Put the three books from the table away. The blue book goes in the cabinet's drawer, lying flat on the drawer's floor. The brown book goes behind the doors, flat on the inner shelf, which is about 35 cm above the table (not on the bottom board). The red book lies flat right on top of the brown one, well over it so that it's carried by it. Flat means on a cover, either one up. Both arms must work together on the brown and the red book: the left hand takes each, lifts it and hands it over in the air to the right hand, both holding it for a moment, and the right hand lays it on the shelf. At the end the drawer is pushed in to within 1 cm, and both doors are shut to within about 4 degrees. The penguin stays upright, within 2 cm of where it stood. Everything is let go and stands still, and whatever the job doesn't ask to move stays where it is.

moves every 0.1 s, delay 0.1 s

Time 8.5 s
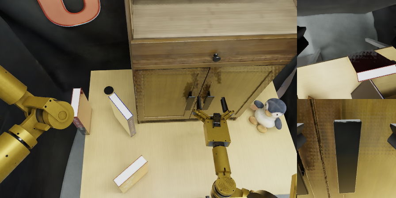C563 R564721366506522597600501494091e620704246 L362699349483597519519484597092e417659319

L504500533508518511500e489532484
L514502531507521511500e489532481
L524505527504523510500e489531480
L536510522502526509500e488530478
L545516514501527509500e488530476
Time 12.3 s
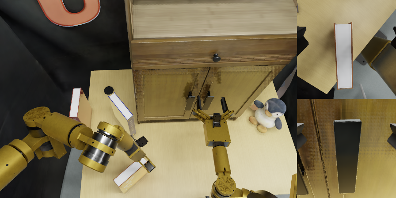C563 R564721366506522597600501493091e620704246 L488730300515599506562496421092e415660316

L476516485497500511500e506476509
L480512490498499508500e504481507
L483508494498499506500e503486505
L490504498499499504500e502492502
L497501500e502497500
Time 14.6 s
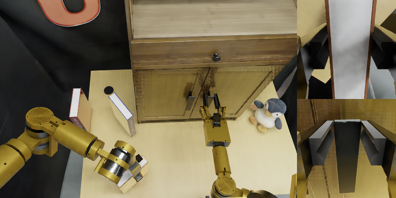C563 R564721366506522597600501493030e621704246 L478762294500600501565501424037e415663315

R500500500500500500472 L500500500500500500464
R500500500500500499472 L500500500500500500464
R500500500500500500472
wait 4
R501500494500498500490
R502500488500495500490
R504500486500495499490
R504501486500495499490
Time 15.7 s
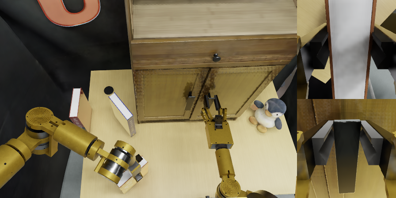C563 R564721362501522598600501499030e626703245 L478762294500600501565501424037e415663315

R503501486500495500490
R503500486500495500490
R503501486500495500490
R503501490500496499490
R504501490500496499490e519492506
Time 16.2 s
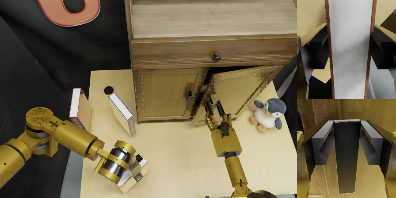C563 R566721356493521597600501507030e638698244 L478762294500600501565501424037e415663315

R505500488500496500490e523490507
R505500488500495500490
R505501487500495500490
R506501486500495499490
R506501486499495499490
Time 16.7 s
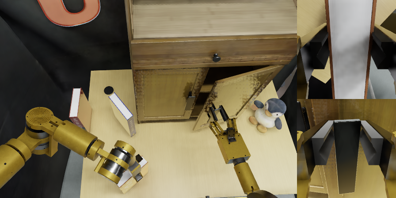C563 R568721349484521596599501516030e648693246 L478762294500600501565501424037e415663315

R507501487500495500490
R505501491500496500490e517488510
R505501491500496499490e517488512
R506500490500495500490
R508501489500495500490
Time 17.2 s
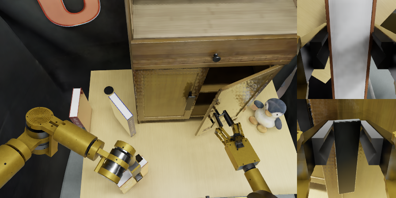C563 R571721343476521595597501524030e658686249 L478762294500600501565501424037e415663315

R509500488500495499490
R509501488499495499490
R509501488500495500490
R508501488500495500490e516482515
R506501492500497499490e510487515
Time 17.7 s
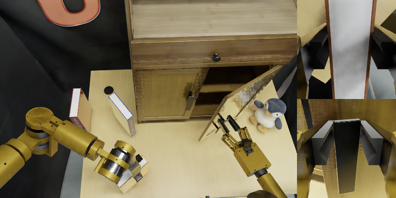C563 R575721337468522592595501532030e668677253 L478762294500600501565501424037e415663315

R506500494500496500490
R508500491500495500490
R511501490500495499490
R511501490500495499490
R511500490500495500490
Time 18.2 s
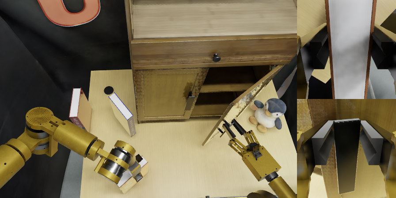C563 R578721333461522590592501539030e673669259 L478762294500600501565501424037e415663315

R511501490499495500490
R511501490500495499490
R507500494500497499490
R508501495500497500490e504488512
R511500493500495500490e505484515
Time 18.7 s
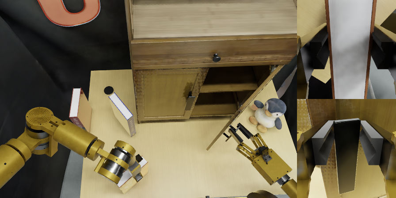C563 R584721327454522586588501547030e678660263 L478762294500600501565501424037e415663315

R511500493500494499490
R512501493500495499490
R513501493500495500490
R513500492500495500490
R513500492500495499490
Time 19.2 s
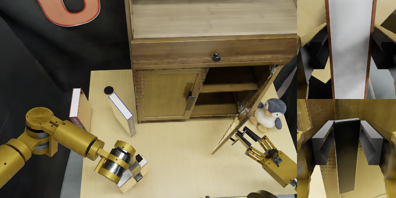C563 R589721323445522581583501556030e681652269 L478762294500600501565501424037e415663315

R509501495
R509501497500497500490
R512500495500496500490
R514500495500495499490
R514501495500495500490
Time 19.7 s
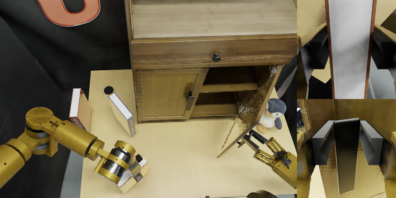C563 R595721320439522576578501562030e682646271 L478762294500600501565501424037e415663315

R514500495500495500490
R514501495500495499490
R514501496500495499490
R509500497
R510500498500497500490
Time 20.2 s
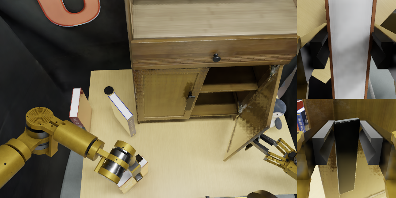C563 R601721317433522571573501568029e683641274 L478762294500600501565501424037e415663315

R513501498500496500490
R515501498500495499490
R514500497500495500490
R514500498500496500490
R514501498500495499490
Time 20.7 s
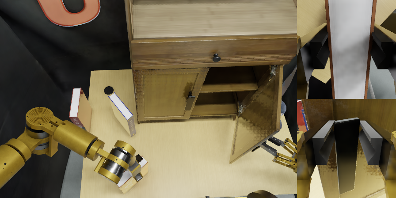C563 R608721316427522565567501574029e683638275 L478762294500600501565501424037e415663315

R515500498500495500490
R510500500
R510501500500497499490
R513500500500495500490
R515500501500495500490
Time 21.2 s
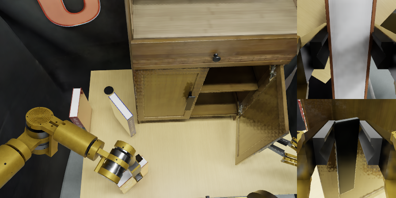C563 R614721315422522559560501580029e683636276 L478762294500600501565501424037e415663315

R514501501500496500490
R514500501500496500490
R514500501500495500490
R514500501500495500490
R510500501
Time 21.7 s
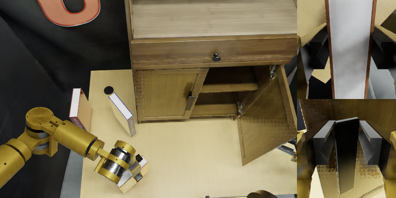C563 R622721314417522551553501585029e683637276 L478762294500600501565501424037e415663315

R504501501500500499540
R500500501500500500540
R500499501500500500540
R500500501500500500529
R500500500500500500515
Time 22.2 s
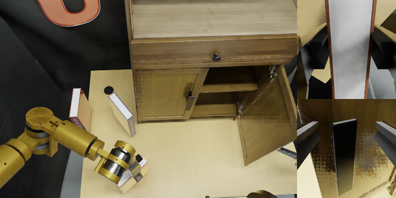C563 R623721315417522551553501585073e683637276 L478762294500600501565501424037e415663315

R500500500500500500507
hold
hold
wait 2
R514482491
R528465483
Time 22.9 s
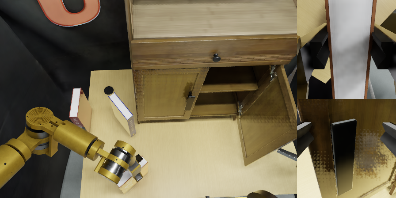C563 R624717315417520552553500585079e683635277 L478762294500600501565501424037e415663315

R520462471
R506463462
R502463459
R502463460
R502479477
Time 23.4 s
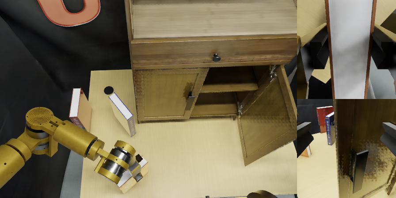C563 R630696296417521552552499585079e683626280 L478762294500600501565501424037e415663315

R501497493
hold
hold
R498501499499500501500e500502499
R492503496497501505500e502508494
R485507493495502511500e503518488
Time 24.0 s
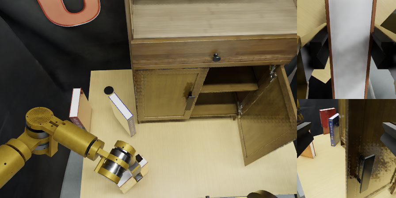C563 R629695294416520551553504585079e683628279 L478762294500600501565501424037e415663315

R477510491493502516500e503527482
R469512488491502519500e502534478
R462512488490502522500e500540475
R456512489489501525500e496547471
R451511490489501527500e491551468
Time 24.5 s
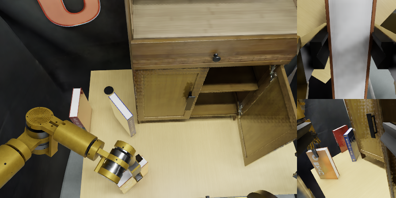C563 R611701287414498551546540579079e682645268 L478762294500600501565501424037e415663315

R447509492489500528500e485554467
R443506494489499528500e478555467
R440503498490498528500e472555468
R440500501490498527500e466553469
R442497505491498525500e462549472
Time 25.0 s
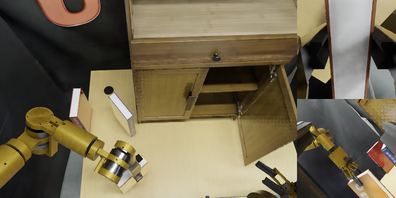C563 R582704284421467551513573567079e671671252 L478762294500600501565501424037e415663315

R444494508492497524500e458545475
R447492511493497521500e456540479
R450490513494497519500e456534482
R457489513495497517500e458528485
R464490513495498514500e462523488
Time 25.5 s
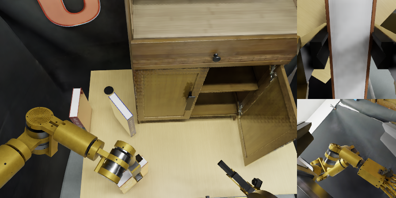C563 R555700288433446551478580555079e651691242 L478762294500600501565501424037e415663315

R471492512496498511500e468517491
R479493509497499508500e475512494
R488496506499500505500e485507497
R495498502e493503499
hold
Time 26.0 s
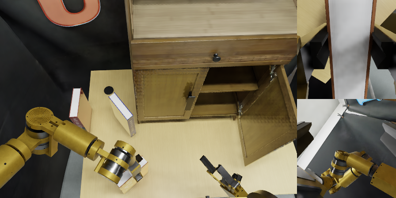C563 R545698292439441553467580551079e640697238 L478762294500600501565501424037e415663315

hold
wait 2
L500491500
L500483500
L501466501
L501453501
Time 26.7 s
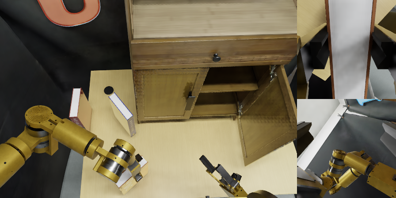C563 R545698292439441553467580551079e639697238 L478754293499600500565501424037e415659317

L503448506
L502447510500500498490
L501448519498500496490
L501450527497500495490
L500452531497499496490
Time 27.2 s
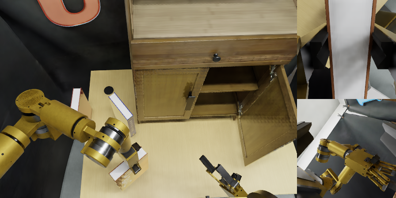C563 R545698292439441553467580551079e639697238 L478727299504600497564495423037e413646323

L499453532497499495490e481468516
L506454528495499493490e479472514
L511456525494499491490
L518459518491499488490
L523461514489500486490
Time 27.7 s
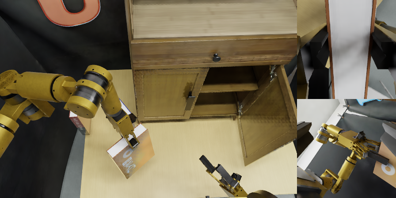C563 R545698292439441553467580551079e639697238 L482704311517597485561477424037e404635329

L525462513488499486490
L525462512488499486490
L526462512488499486490
L526462512488499487490
L525462512487499487490
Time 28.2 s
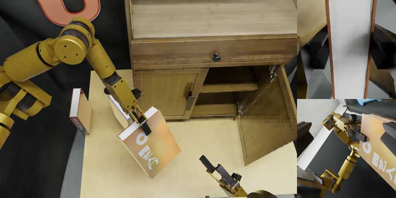C563 R545698292439441553467580551079e639697238 L494686316539585466552449432037e400633331

L526462510487500486490
L526463510488500486490
L525464509488500487490
L518473507491500491490
L512482504495499494490
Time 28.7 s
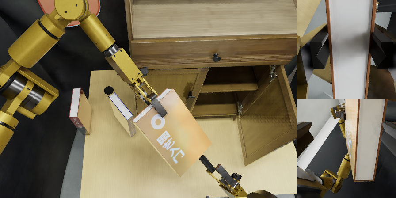C563 R545698292439441553467580551079e639697238 L508666322559562448535423447037e404630330

L506491501498500497490
L501498500
hold
hold
hold
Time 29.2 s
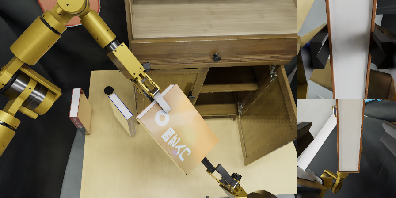C563 R545698292439441553467580551079e639697239 L509664323560560447533421449037e406629330

R491495507e501500502
R473482521e500502509
R461470528500500501500e499503514
R469471520e498502512
R487484507e500501505
R498495500
